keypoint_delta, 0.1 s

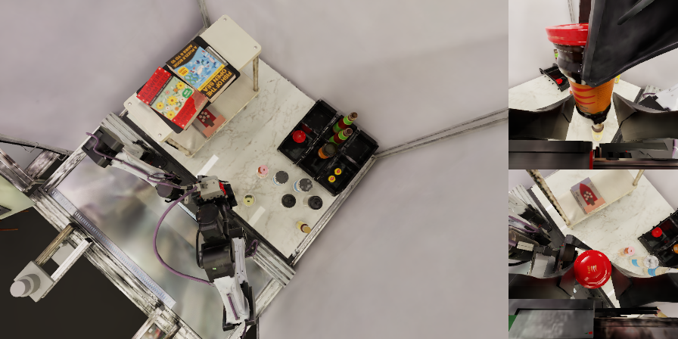R -133 702 17, -19 59 79, 97 0 24, 67. L -121 791 11, 99 -17 1, 1 2 -100, 75. Camera 1024, -1 99 13, 100 1 0

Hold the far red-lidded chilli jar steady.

R500500500520501504477501493 L500499503499500530500501470
